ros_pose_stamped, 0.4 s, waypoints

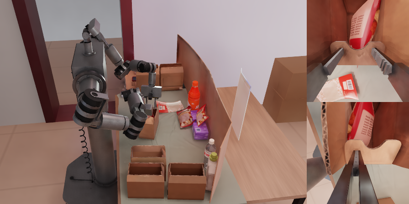R 297 28 167, 11 32 -94, 95 -31 0, 0. L 370 164 168, -9 -29 -95, -95 31 0, 50. Camera 154 -1491 1347, 12 82 -56, 99 -14 0
right_pose: {position: {x: 0.2970, y: 0.0283, z: 0.1668}, orientation: {x: -0.797, y: -0.579, z: -0.140, w: 0.100}}
right_gripper: {position: 0.0000}
left_pose: {position: {x: 0.3700, y: 0.1640, z: 0.1680}, orientation: {x: 0.579, y: -0.800, z: 0.091, w: 0.124}}
left_gripper: {position: 0.0501}

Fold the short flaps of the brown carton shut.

right_pose: {position: {x: 0.3038, y: 0.0363, z: 0.1580}, orientation: {x: -0.797, y: -0.578, z: -0.142, w: 0.102}}
left_pose: {position: {x: 0.3672, y: 0.1552, z: 0.1565}, orientation: {x: 0.580, y: -0.800, z: 0.088, w: 0.127}}
left_gripper: {position: 0.0503}
